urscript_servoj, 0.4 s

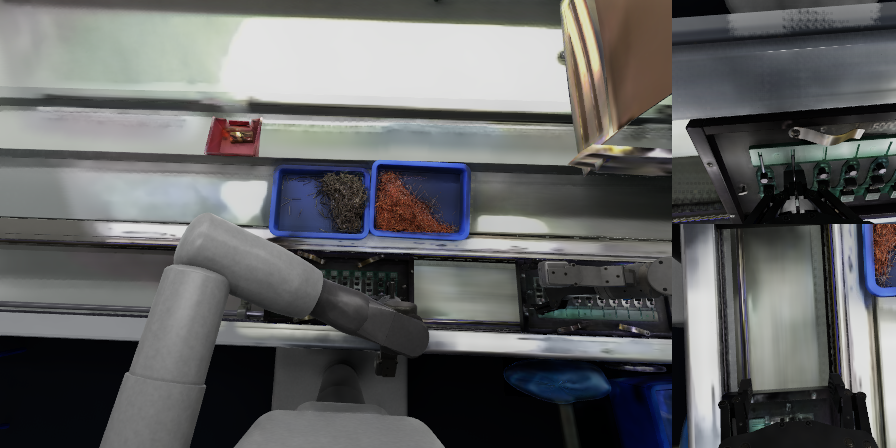R joints 9 89 -35 -92 25 -10 65, 298 -381 110, 0 48 -88, 100 1 0, 71. L joints -82 -7 122 -97 14 24 -64, 265 -86 14, 22 1 -98, -2 100 0, 2. Camera 217 8 917, 24 2 -97, 5 -100 -1
servoj([0.1632, 1.5589, -0.6173, -1.5997, 0.4346, -0.1787, 1.1399]) # right
rq_move(5) # right
servoj([-1.4336, -0.1233, 2.1264, -1.6955, 0.2514, 0.4265, -1.1186]) # left
rq_move(249) # left

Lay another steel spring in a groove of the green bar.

rq_move(0) # right
servoj([-1.4351, -0.1251, 2.1276, -1.6999, 0.2516, 0.4266, -1.1182]) # left
rq_move(204) # left
